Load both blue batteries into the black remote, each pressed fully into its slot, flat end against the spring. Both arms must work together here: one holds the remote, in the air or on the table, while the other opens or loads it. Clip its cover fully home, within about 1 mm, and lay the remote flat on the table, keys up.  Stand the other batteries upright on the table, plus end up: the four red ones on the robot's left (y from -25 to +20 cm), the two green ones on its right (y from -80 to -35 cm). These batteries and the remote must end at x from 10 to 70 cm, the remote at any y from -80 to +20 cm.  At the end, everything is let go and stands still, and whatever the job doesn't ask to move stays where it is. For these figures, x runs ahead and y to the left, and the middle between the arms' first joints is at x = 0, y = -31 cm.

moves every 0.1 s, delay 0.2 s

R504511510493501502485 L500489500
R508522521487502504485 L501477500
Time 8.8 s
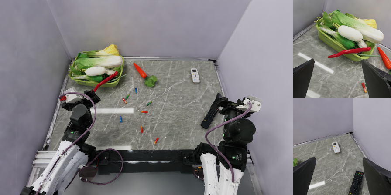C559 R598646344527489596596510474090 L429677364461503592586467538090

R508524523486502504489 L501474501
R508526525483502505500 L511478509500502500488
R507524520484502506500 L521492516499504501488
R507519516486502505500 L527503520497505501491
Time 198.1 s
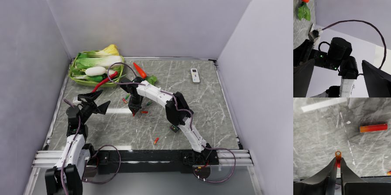C559 R492731364497600501597503478010 L453688367541508591473406520090

R506497505499507498491
R505500505499505498491
R505502505500505499491
R504504506500505499491
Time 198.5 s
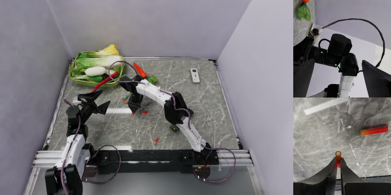C559 R492732366498600501596502472010 L453688367541508591473406520090

R504503507500504499491
R504502506500504499491
R504501506500504499491
R504499506501504500491
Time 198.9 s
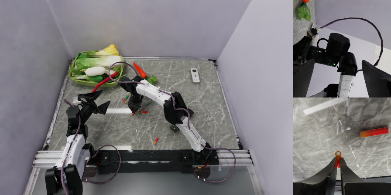C559 R492733366499600500596501471010 L453688367541508591473406520090

R504497507501504500491
R504497506501504500491
R505496506501504500491
R504496505501503500491
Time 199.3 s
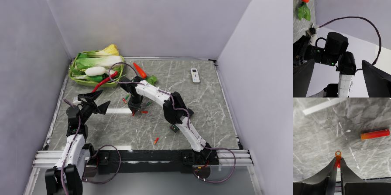C559 R492734366499600499596501471010 L453688367541508591473406520090

R503496504
R502496502
R501496500
R500496500
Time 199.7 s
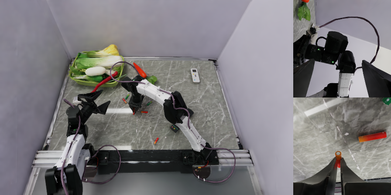C559 R493734367499600499595501468010 L453688367541508591473406520090

R500496500
R500496500
R500496500
R499496501
R499495501
R499495501
R498495501
R498495501
R498496501
R498497500
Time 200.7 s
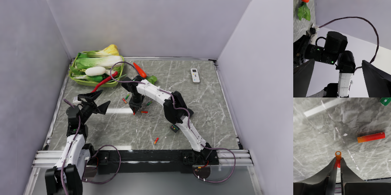C559 R493734367500600500595500468010 L453688367541508591473406520090

hold
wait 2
R499504501 L500487499
R500509501 L500474498
R500514502 L500478492502501507500
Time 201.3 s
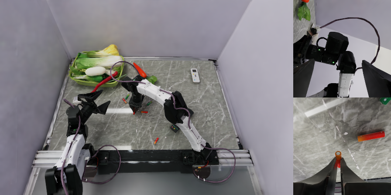C559 R493734367499600500595500468010 L453688367541508591473406520090

R501518501 L500491486503502514500
R502518500 L501518482500502521500
R502518499 L502534480499503525500
R502517499 L504537483500503527483
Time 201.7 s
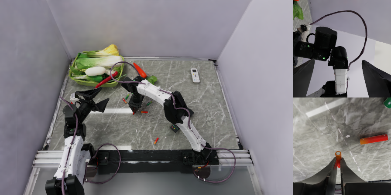C559 R493736368498600501595502468010 L454680364541505591482403514090

R503517499 L506538485500504528483
R503515498 L510541489500504528460
R503513498498500498491 L512544492499503529472
R504512498497500498514 L514543494500503529473
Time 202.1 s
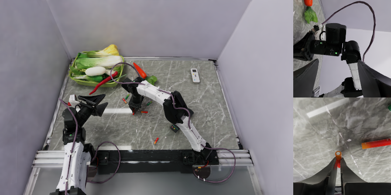C559 R492738368498600502595503468010 L456685359542511590507401509066

R504511498497500498507 L512543497501501529492
R504511498498500498514 L509544499501500530494
R504511498498500498505 L507544500502499530500
R504498498498500498505 L506543502502499530500
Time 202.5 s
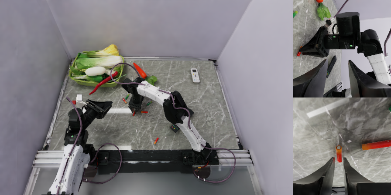C559 R492738368498600502595503468018 L463691356545518588532405503039

R504485497498500498500 L506542503502499530500
R504473498 L506543504502500530500
R503462498 L507542504503500531500
R513472486496502500505 L505538505504500529500
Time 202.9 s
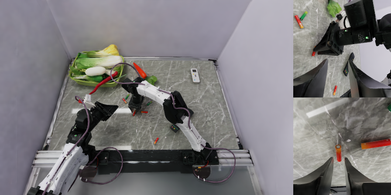C559 R492735368498600502595503468024 L469699355544525586555416497039

R525486471493504499505 L505532506506500527500
R530497466492505499500 L501525507507499522500
R525493467494506503506 L501522507507499520500
R517490472497508508506 L501520506507500520500
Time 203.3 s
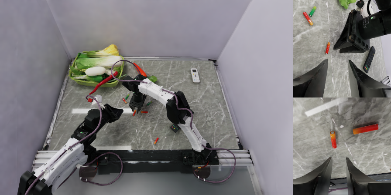C559 R499731361503600496594496467028 L474707355541534585573433491039

R516493472496508508500 L503520506507500519500
R518494469495508508505 L504520506507501519500
R517496469495509508500 L504517507508501518500
R520498467494509507500 L505516507508501518500
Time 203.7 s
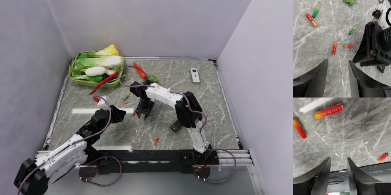C559 R507729352499600493593498462035 L477711356538536585583447485039

R512497476495507506500 L501512506507500513500
R511496477496507507500 L504511507507500513500
R513498474495507506500 L507510509508500513500
R522501465493508505500 L512514509507502516500
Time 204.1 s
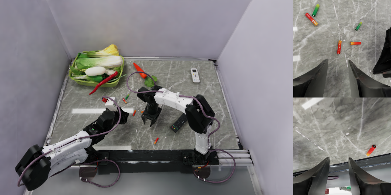C559 R514728343495599490590500457038 L479716357536538585589460480039

R515498473494507505500 L509510509506501512500
R514498474494508505500 L509504512508500512500
R515500473494508505500 L513494516511501510500
R520503467492508504500 L517496516510502511500
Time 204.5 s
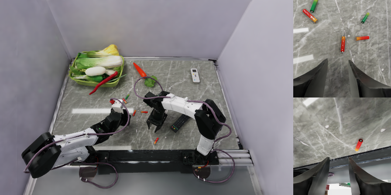C559 R521728334492599487588501453038 L482723357533543584594474476039

R517501471492508504500 L513498514509501509500
R507506482494506504500 L512499513509501511500
R501512490495505503500 L513500513510501512500
R499517493496504502500 L514502513509501513500
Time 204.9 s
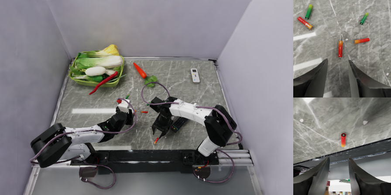C559 R528728326489598484585501448038 L487725360532542585595486471039

R498515494496503502500 L510500512508501510500
R497510496496502501500 L504500510507499506500
R497506497496502501500 L501500508506498502500
R498504496496502501500 L501503506504498501500
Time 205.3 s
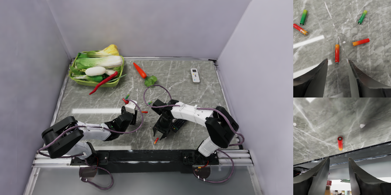C559 R528732325487598484584502446038 L491727362530541586594499467039

R498504496496502500500 L501506504503499500500
R499504495496502500500 L499507504503499500500
R500504495495502500500 L499508503503499500500
R500504495496501500500 L497507502
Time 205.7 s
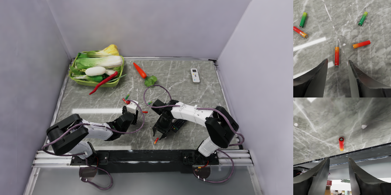C559 R528732325486598484584503446038 L492728363530540587595500468039

R501504496496501499500 L496506500
R501503497 L494504499
R500502499 L493505499
L493506498
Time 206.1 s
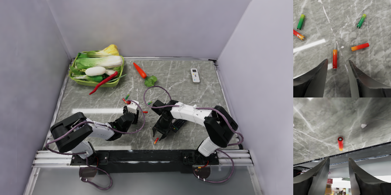C559 R527733324486597481584501445038 L494728364531538587594499467039

L493507498
L492508498
L493507498
L496504498
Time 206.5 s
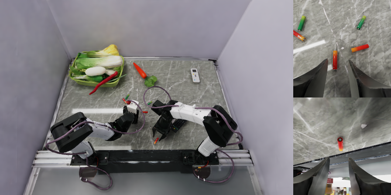C559 R527733324486597481583501445038 L493729364530537588595500468039

hold
hold
hold
hold
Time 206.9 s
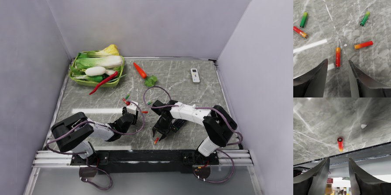C559 R527733324486597481583501445038 L492730363529538588595501468039

R501506500 L500506502
R501510500501499500500 L501511503
R502512500 L501513503
R502513500 L500511504
R501511501501498501500 L501506504
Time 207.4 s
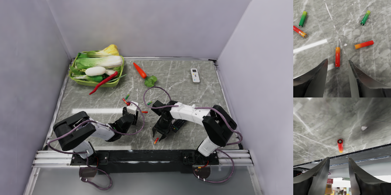C559 R527734324486597481583501445038 L492732363529538588595502468039

R500511501 L502505505
R500508501 L502504504
R500508501 L501505503
R500508501 L501505503
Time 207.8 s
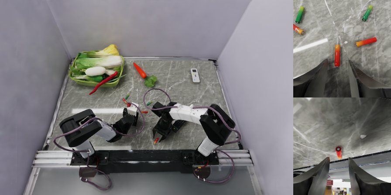C559 R528738324486597480583501445038 L492735364528538588595502468039

R501508500 L501506502
R501506499 L501505502
R501503500 L501501502
hold
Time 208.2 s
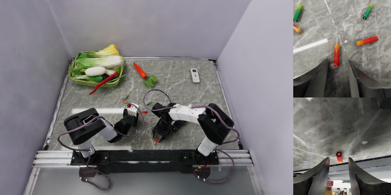C559 R528740324486597481583501444038 L492737364529537588595502468039

L500502501
hold
hold
hold
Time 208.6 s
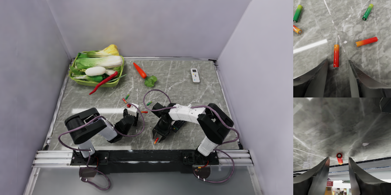C559 R528740324486597481583502445038 L492737364529537588595501468039

hold
hold
hold
hold
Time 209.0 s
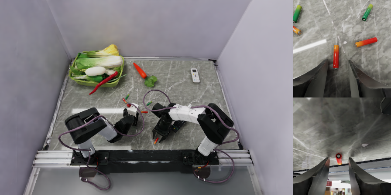C559 R528740324486597481584502446038 L492737364530537588595501468039

R500500500500500499462 L499501500499500500462
R500500500500500499462 L499501500499500501462
R500486500500500499475 L499487499499499501476
R500472500500500500491 L498474499499499501492
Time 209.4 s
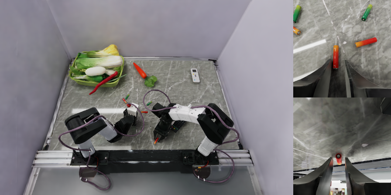C559 R528740324486597481584502446010 L493737364530537588595500467009

R501465502502497502491 L493464496497500503492
R500461506505494507491 L490457495496500504492
R501466508509490512491 L483463492492500508492
R502474507511487515491 L476473487488500512492
